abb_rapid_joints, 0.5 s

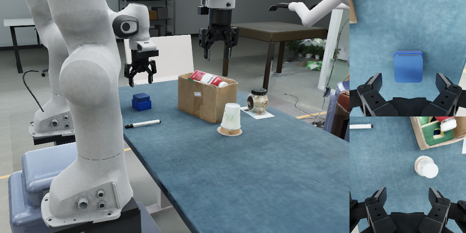R joints -21 -8 45 -125 7 119 -111, 466 -36 296, -1 1 -100, 100 -9 -1, 68. L joints 7 -16 10 -168 5 153 47, 324 334 117, 1 0 -100, -99 -15 -1, 85. Camera -143 -932 518, 41 83 -38, 90 -44 1
T_ROB_R: MoveAbsJ [-21.4,-7.8,44.5,-125.1,6.9,119.2,-110.5], vmax, fine, tool0;
T_ROB_R: g_MoveTo 68.0;
T_ROB_L: MoveAbsJ [6.5,-15.5,9.8,-168.1,5.4,152.7,47.3], vmax, fine, tool0;
T_ROB_L: g_MoveTo 84.9;

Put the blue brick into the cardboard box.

T_ROB_R: MoveAbsJ [-20.0,-24.1,35.7,-139.4,15.7,118.6,-117.0], vmax, fine, tool0;
T_ROB_R: g_MoveTo 68.2;
